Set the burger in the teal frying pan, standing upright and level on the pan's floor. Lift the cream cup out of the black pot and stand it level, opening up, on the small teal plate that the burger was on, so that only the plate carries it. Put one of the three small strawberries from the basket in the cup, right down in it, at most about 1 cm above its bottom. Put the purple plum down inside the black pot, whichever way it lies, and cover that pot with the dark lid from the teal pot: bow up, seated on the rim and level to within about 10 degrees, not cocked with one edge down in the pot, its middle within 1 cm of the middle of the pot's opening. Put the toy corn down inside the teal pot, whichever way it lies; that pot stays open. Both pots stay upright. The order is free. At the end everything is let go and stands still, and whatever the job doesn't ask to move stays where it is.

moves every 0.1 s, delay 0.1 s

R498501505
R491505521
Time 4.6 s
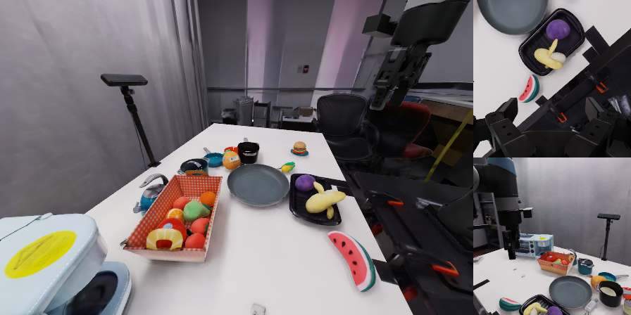C530 R582521336498600499587502550085

R482512544
R476521568500501500500
R476530588
R480540604500502499500
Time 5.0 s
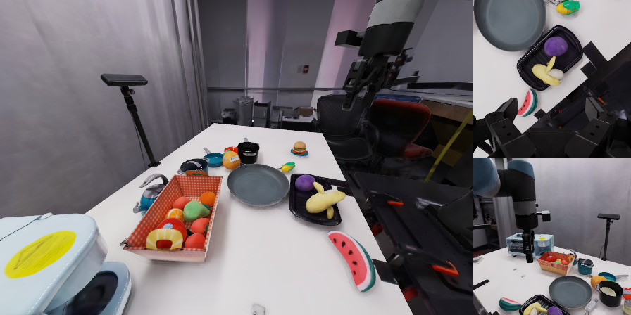C530 R575526354498600499587502549085

R488551617
R500561623500502499500
R514570623
R526575616500502499500
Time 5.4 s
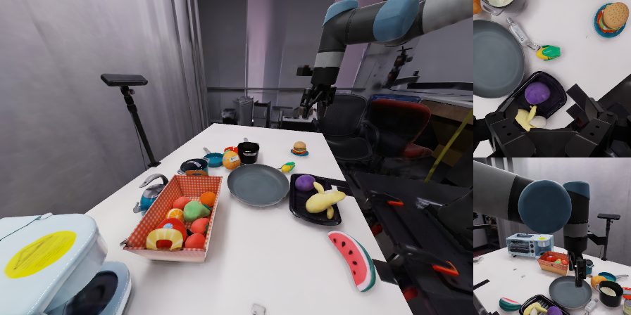C530 R572545396499600499588501548085

R535577605
R540574589
R540567571500501499500
R535553551
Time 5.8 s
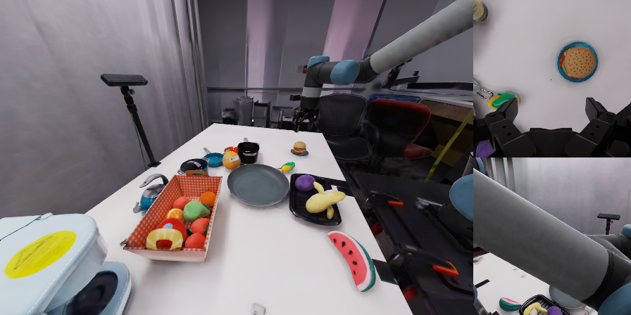C530 R584571433499600500589501546085

R524534531
R512515513
R503505503
hold
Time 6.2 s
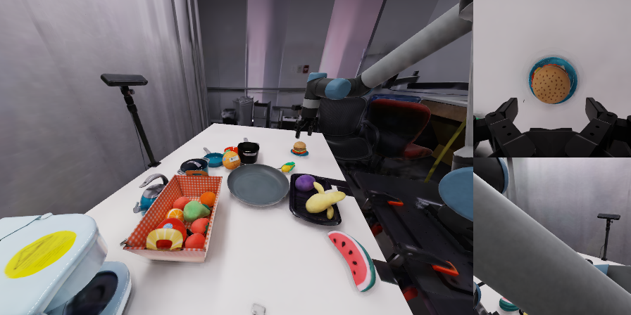C530 R591582444500600500589500546085

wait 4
R499517502
R496548506
R495561506
R496541502
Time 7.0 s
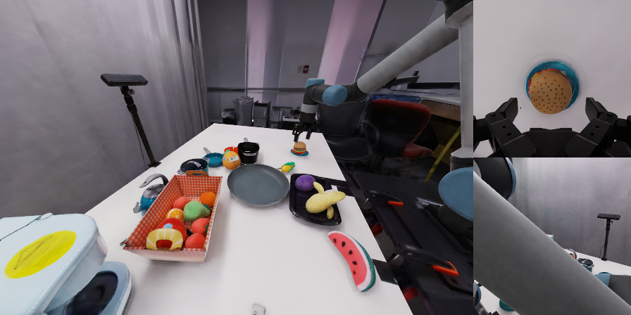C530 R590592446500600500589500545085

R499513499
hold
hold
hold
R500500499500500500460
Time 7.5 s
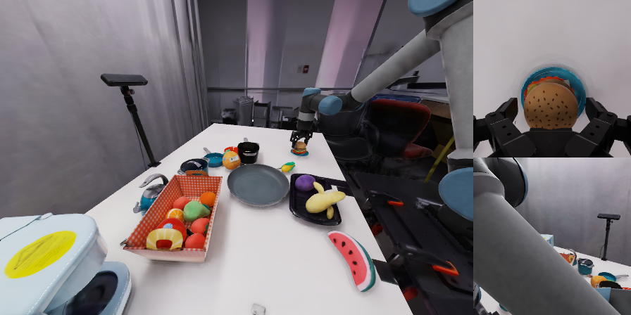C530 R590599446500600500589500545085

R500500499500500500460
R500500499500500500460
R499499499500500500460
R500498499500500500460
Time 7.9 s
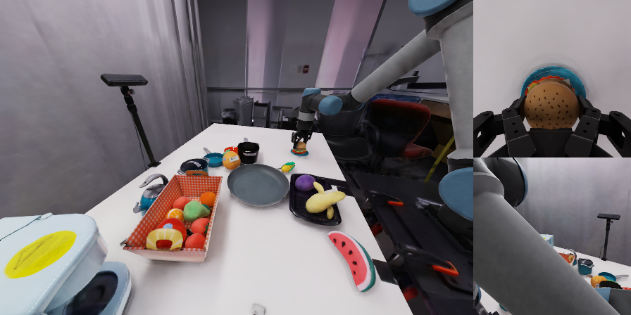C530 R590599446500600500589500545060

R500499499500500500460
R500499500500500500460
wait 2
R494482500
R483450498
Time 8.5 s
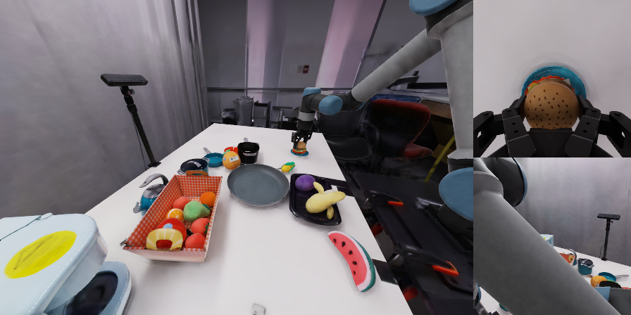C530 R590598446500600500589500545060

R479435496
R486456497
R496485499
R499498501
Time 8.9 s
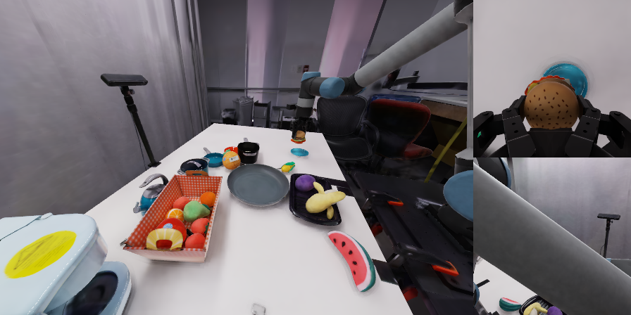C530 R584582444500600499589500545060

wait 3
R496498502
R486496507500497500490
R471494512500494500490
R454492517500491500490
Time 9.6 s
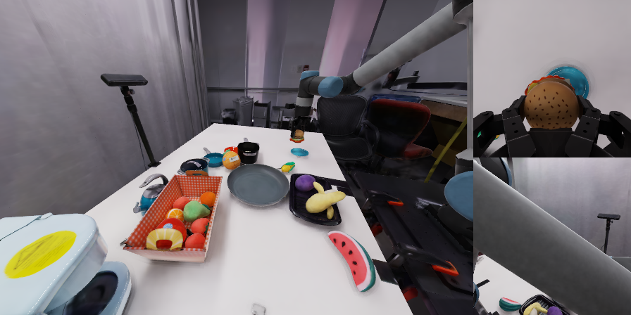C530 R581580446500600500588500547060

R439490518500488500490
R425488517500486500490
R413487512500484500490
R404488505499483500490
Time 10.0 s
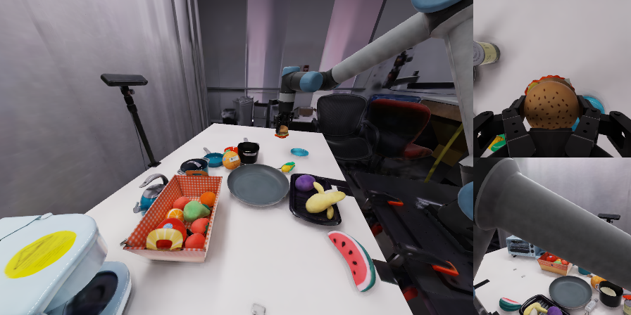C530 R559576452500600500580500560060

R398487496499481500490
R395488486500480500490
R395489476500480500490
R399491466500481500490
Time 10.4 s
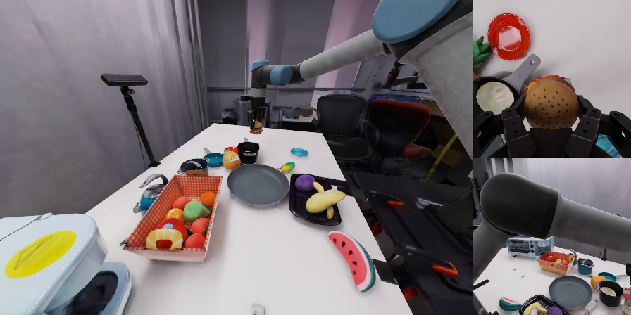C530 R526571451500600500566500575060

R405492459499482500490
R414494453500483500490
R424496451499484499490
R437498451500486499490
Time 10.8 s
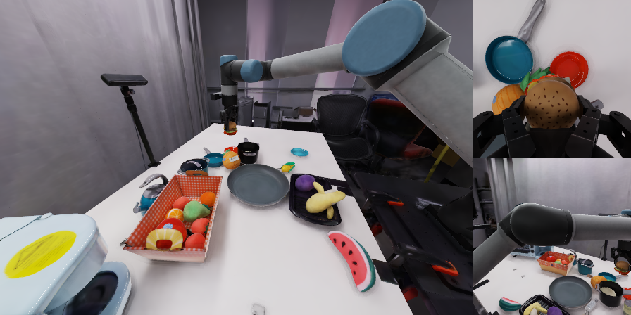C530 R488566435500600500545500589060

R450500457499488500490
R465501466500491500490
R479502479500495500490
R491503490
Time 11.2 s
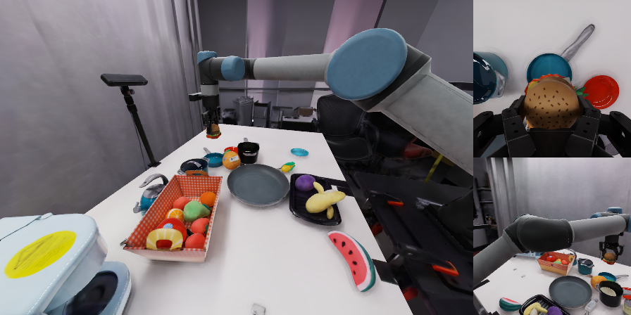C530 R470565421500600500532500595060

R498503497
R500503499
R500503499
R500502499
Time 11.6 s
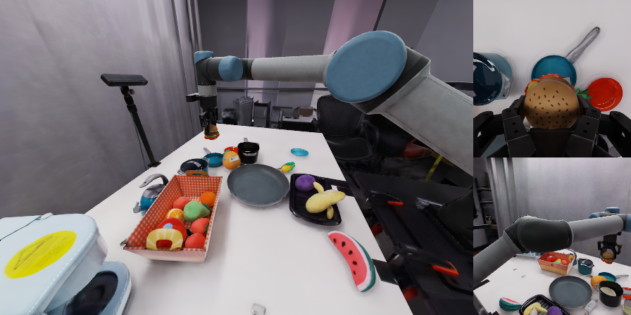C530 R469565420500600500532500595060

R500502499
R500502500
hold
hold
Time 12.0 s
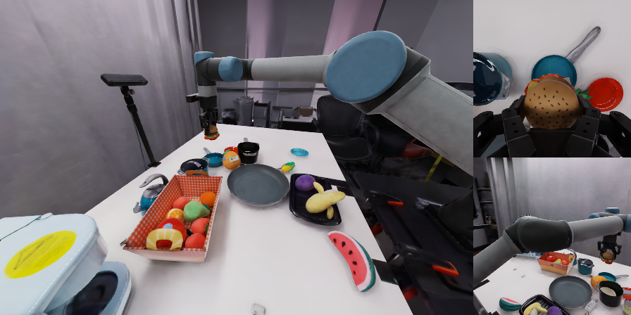C530 R469566419500600500531500595060

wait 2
R498521501
R495566504
R496606504
R500600501
R502555499
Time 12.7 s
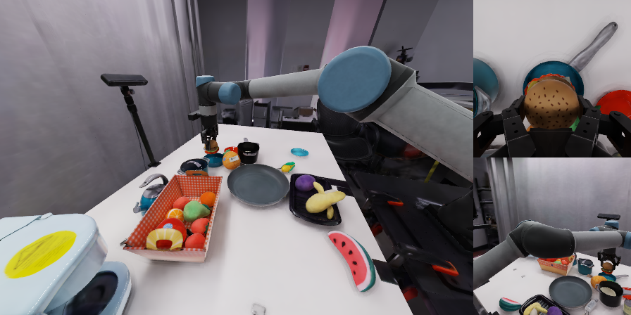C530 R468590420500600500531500595060

R502516500
hold
hold
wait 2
R500500501499500500522
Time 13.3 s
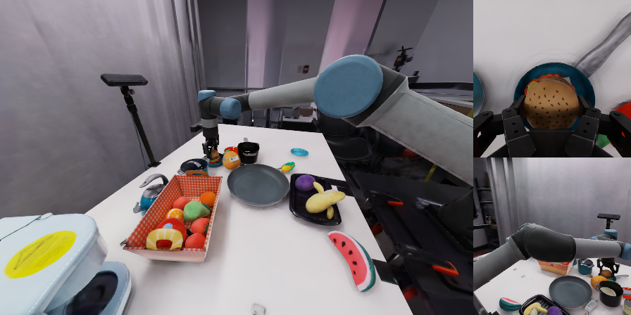C530 R468598420500600500531500595060

R500500500499500500522
R500494500500500500522
R501488500500500500515
R500482501
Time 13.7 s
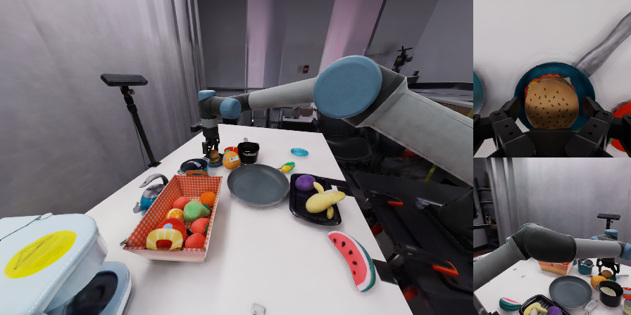C530 R468598420500600500531500595081

R499481500
R499479501
R499478501
R499477501
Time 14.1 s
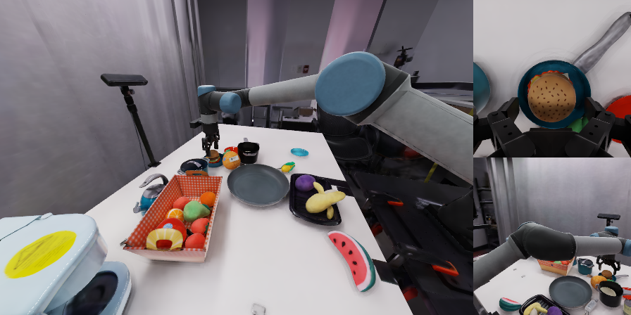C530 R469593420501600499531501595082

R499478501
R499478501501500500460
R499477501501500500460
R499477501501500501460
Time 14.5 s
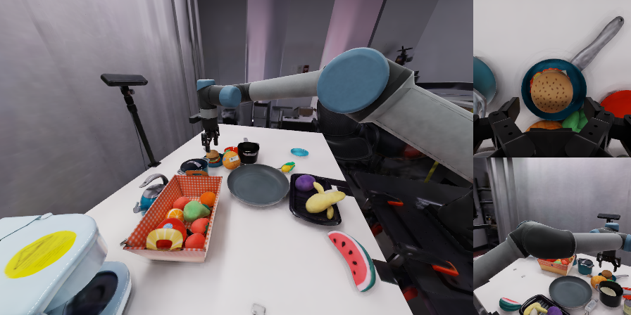C530 R469587420501600499531500595073

R499483500500500501460
R499489500500500501469
R499494500500500500479
R499496500500500500493
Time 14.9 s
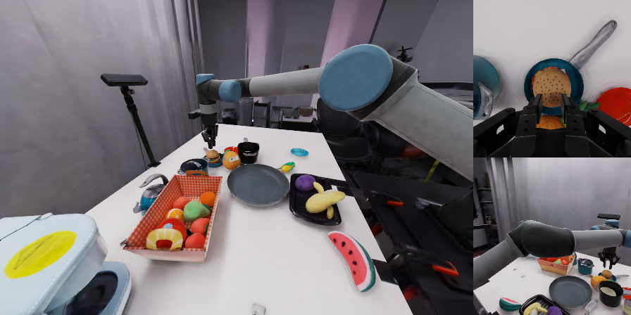C530 R469583420500600499531500595022

R499496501
R499497500
hold
hold
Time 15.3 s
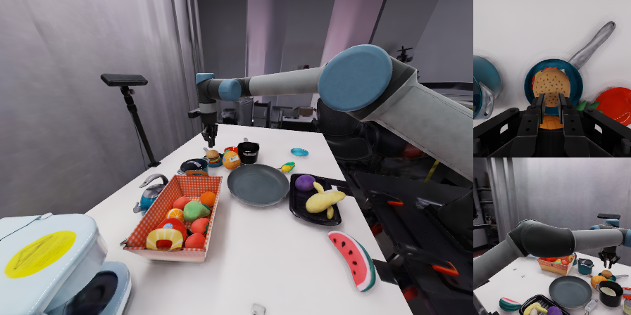C530 R468582420500600500531500595018

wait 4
R503500501
R512498504
R524496509
R537492512
R548491513
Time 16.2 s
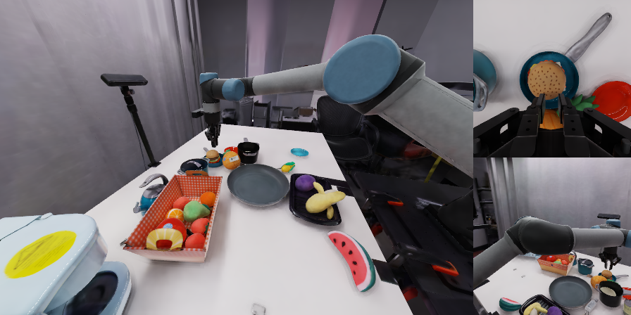C530 R474582422501600499531501595018

R558490510
R563490506
R566492501
R563494496
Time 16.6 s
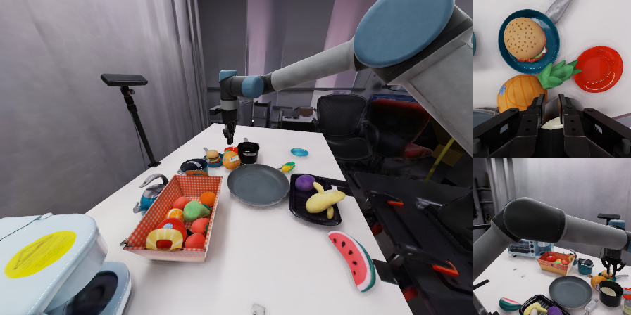C530 R494580425501600499531501595018

R557495494
R545497492
R529498495
R513498498
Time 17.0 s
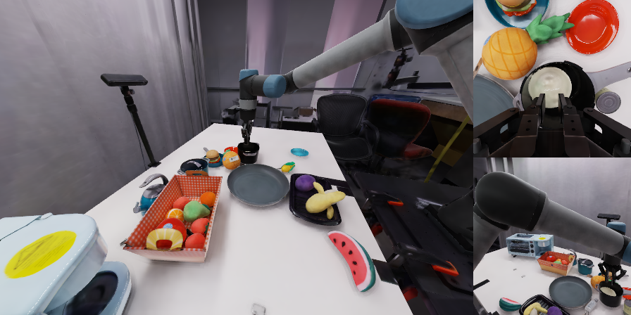C530 R513579422501600499531501595018

R504497501
R501497501
R501497501
R501497501
R501497501
R501498501
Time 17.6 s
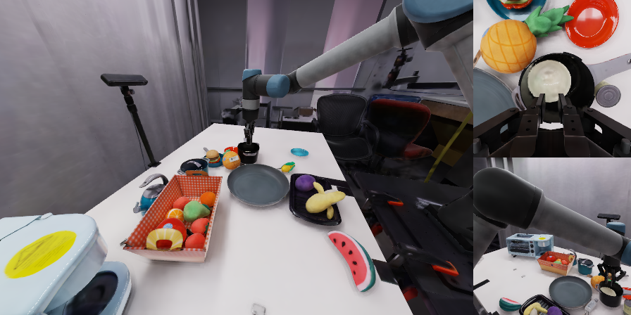C530 R515579422501600499531501595018

hold
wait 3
R501513505505504498500
R504541515514513492500
R506563522523521489500
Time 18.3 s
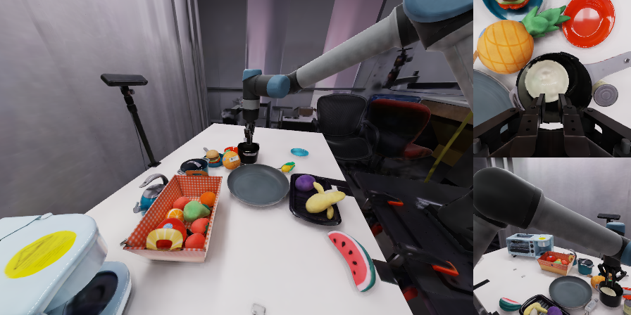C530 R516581423502600503534496594018

R506558519522520490500
R503532508512511495500
R501511500503503498500
R499504497
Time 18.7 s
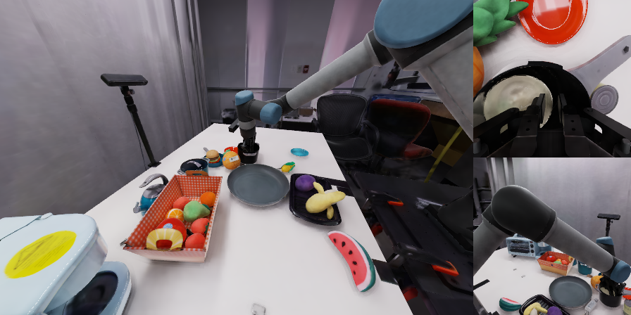C530 R518597430514596524550472582018

R499504498
R499503498
R499503498
R499502499
hold
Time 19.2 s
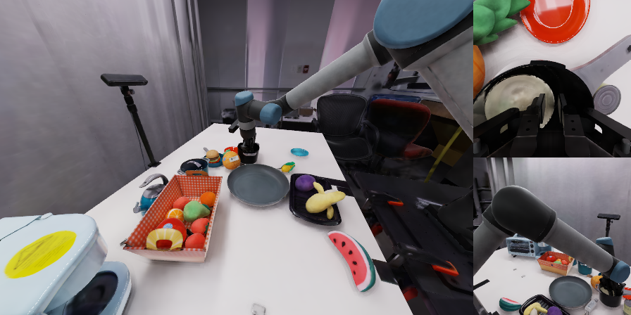C530 R518597429515596523550473582018

hold
hold
hold
R500500500500500500482
R500500500500500500482
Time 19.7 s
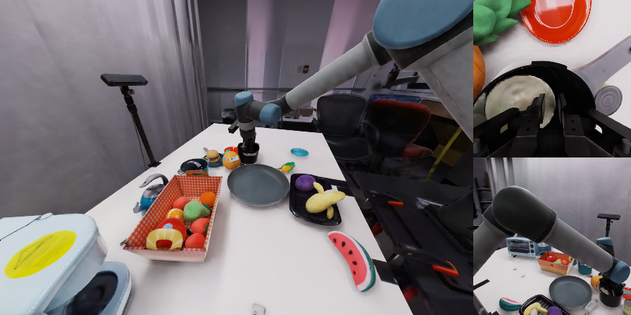C530 R517597429515596523550473582018

R500500500500500500483
R500500500500500500488
R500494499500500500488
R499488498500500500488
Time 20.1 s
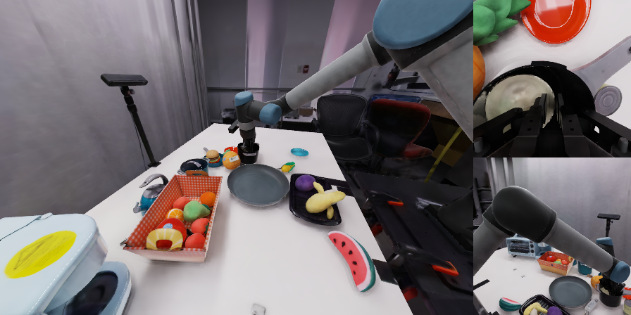C530 R517597429515596523550473582013

R499483498
R498482498500500500489
R498483498500500501491
R499482500496500504492
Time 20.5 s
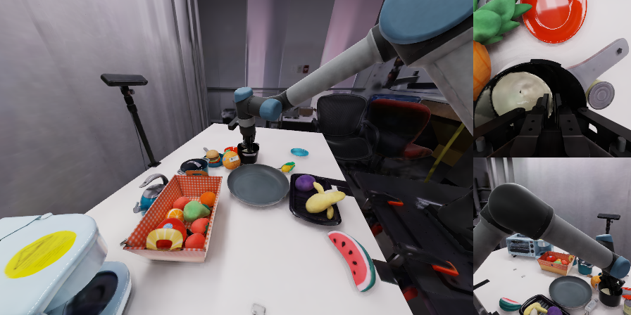C530 R517593428515596523550473582007

R501482503491500506494
R503484504490500506495
R502484504490500507500
R502482504490500508500
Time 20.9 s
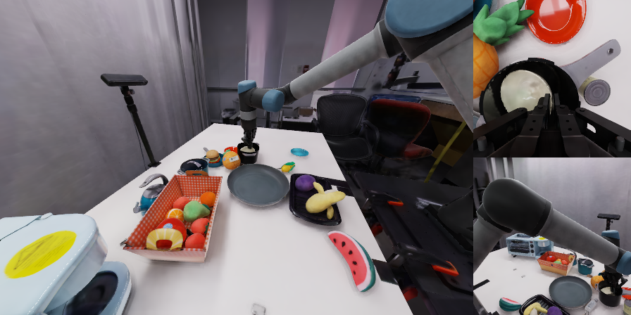C530 R517588428509599513551484584005

R502482505490500507496
R503482505490500507496
R503481506489501507496
R503482506490501507496
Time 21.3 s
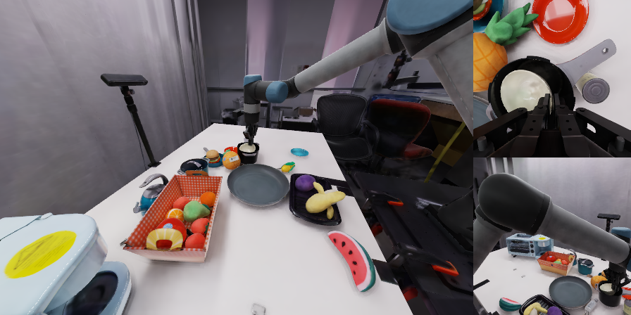C530 R518584429501600499552500585005

R502482506490500507496
R502482505490500507496
R502481505490500507496
R503482505490500507496
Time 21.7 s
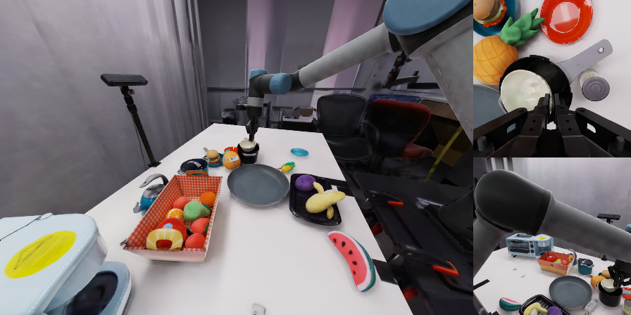C530 R518579430492599485552516584005

R503482505490500508496
R503483506491500507496
R502489504495500504496
R501495503
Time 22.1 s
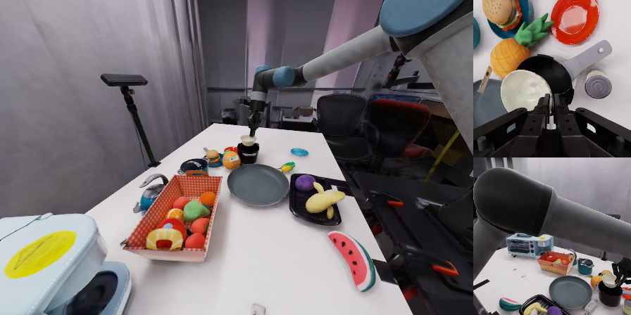C530 R519573431484595474550531581005

R501498502
R501498502
R501498502
R501498502
R501498502
R500499501
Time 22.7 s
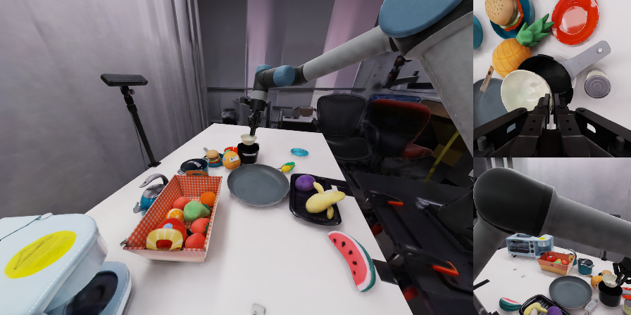C530 R519573431484595473549532581005

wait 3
R511500506500503500496
R541503522500508500496
R582507540500516500496
R618511548500523500496
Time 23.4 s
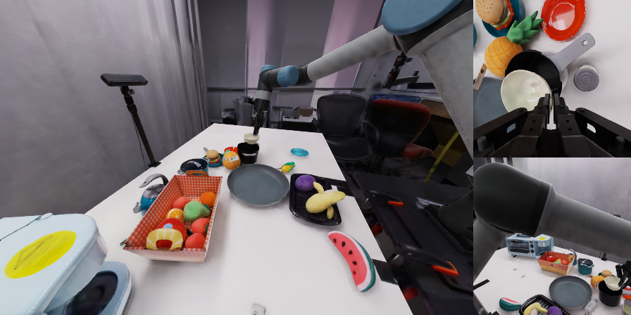C530 R528573436482595474554532578005

R639514542500527500496
R644515527500528500496
R633515512500526500496
R607512500500522500496
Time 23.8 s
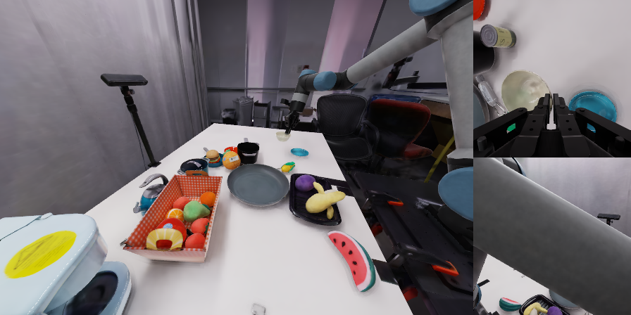C530 R577578450475595481576532556005

R568509495500514500496
R530504496500506500496
R507502498
hold
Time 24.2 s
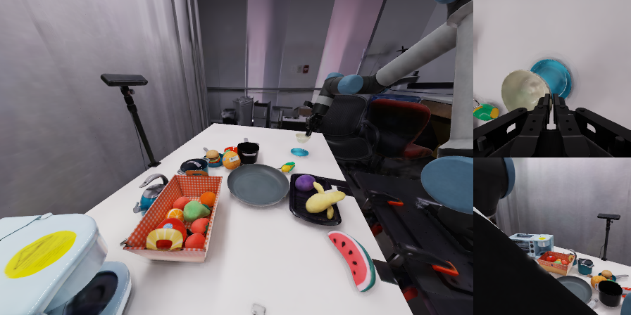C530 R600581450472595486585531543005

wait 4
R500518500
R500550500
R499563499
R499542498
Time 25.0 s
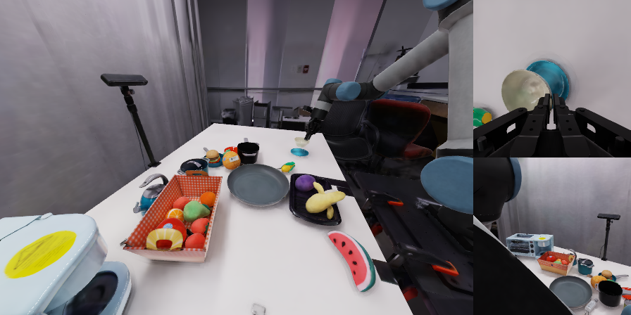C530 R600590450472595486585531543005

R500514498
R500502499
R500502499
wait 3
R500501499499500500515
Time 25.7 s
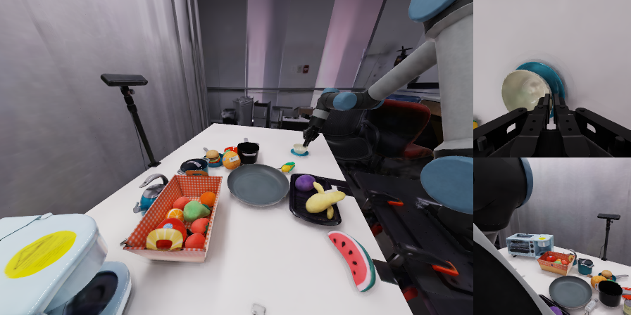C530 R600597449472595486585531543005

R500501499499500500515
R502495501500500500515
R503489503500500500505
R504487503
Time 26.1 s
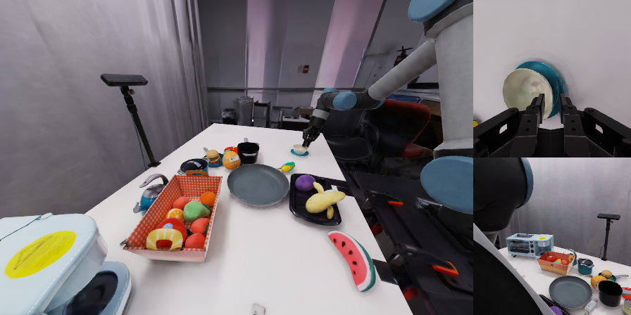C530 R600597449472595485585532543019

R502486502
R501484501
R501487502
R501486502501500500540
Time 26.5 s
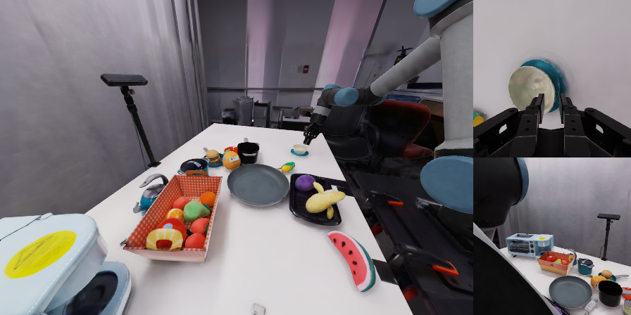C530 R600593449472595485585532543020

R501485502501500500540
R501482502501500500540
R500488502501500500540
R500493502501500500539
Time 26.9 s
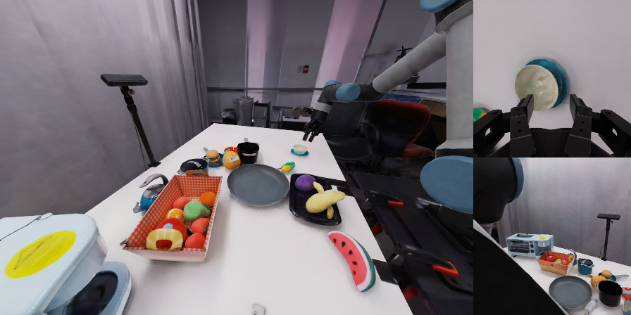C530 R601589449472595485584532543053

R501497501500500500526
R501497501500500500514
R501497501
R500498501
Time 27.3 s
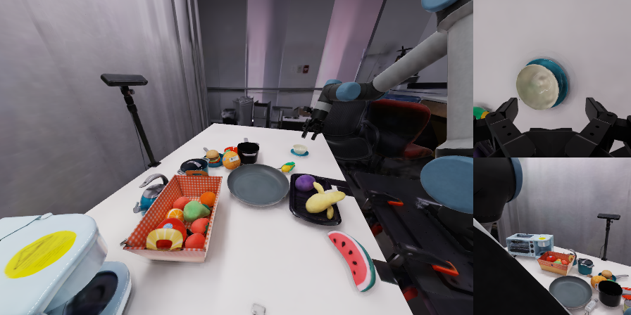C530 R601588449472595485584532543085

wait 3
R499499499501499500500
R495499495502496500500
R488498488503490500500
R481497480504484499500
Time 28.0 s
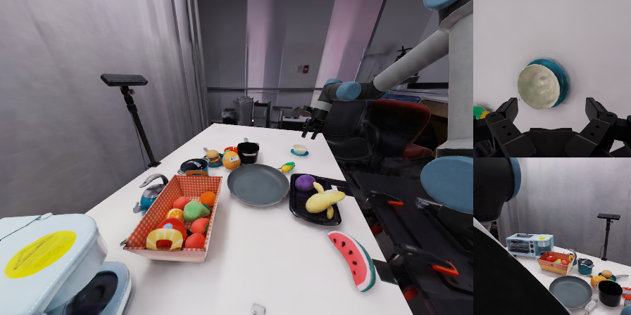C530 R600587449472595486583531546085

R476497472505478499500
R473496466506474499500
R470496460507470500500
R468495456508466500500
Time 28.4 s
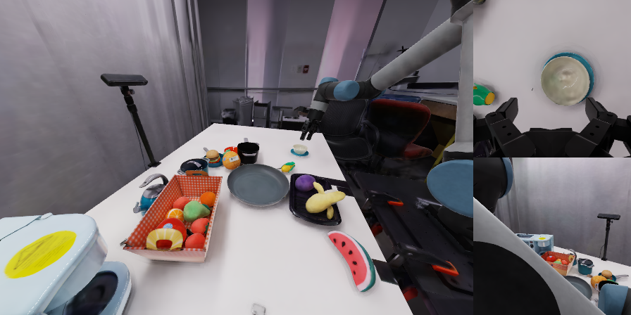C530 R591586439477596485567526569085

R468496451508463499500
R469496447508461499500
R471496444508459499500
R473496442508458500500
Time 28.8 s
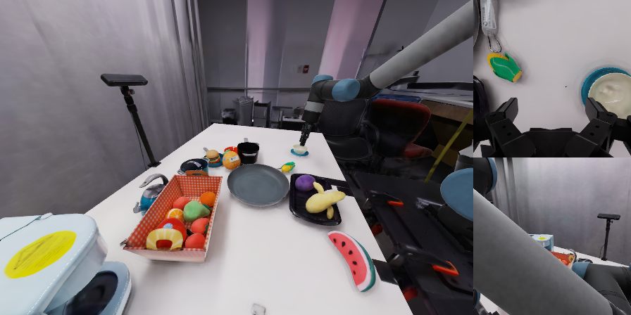C530 R580584422485598487529517594085

R476496441508457499500
R479497441507458499500
R483497442507458499500
R486498444506460499500
